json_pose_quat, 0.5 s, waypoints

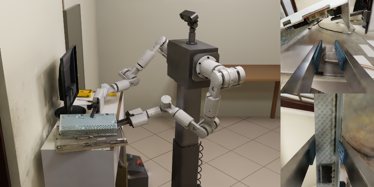R 624 47 83, 44 86 -26, -1 -28 -96, 30. L 500 70 33, 98 -4 -21, -4 -100 0, 23. Base. Camera 903 1736 849, -30 -89 -34, -95 32 0
{"right": {"position": [0.624, 0.047, 0.083], "rotation": [0.582, -0.782, 0.139, -0.175], "gripper": 0.030}, "left": {"position": [0.500, 0.070, 0.033], "rotation": [0.014, 0.777, -0.016, 0.629], "gripper": 0.023}, "base": [0.000, 0.000, 0.000]}

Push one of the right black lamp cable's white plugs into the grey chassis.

{"right": {"position": [0.629, 0.044, 0.086], "rotation": [0.582, -0.782, 0.140, -0.175], "gripper": 0.000}, "left": {"position": [0.505, 0.077, 0.034], "rotation": [0.049, 0.775, -0.059, 0.627], "gripper": 0.012}, "base": [0.000, 0.000, 0.001]}
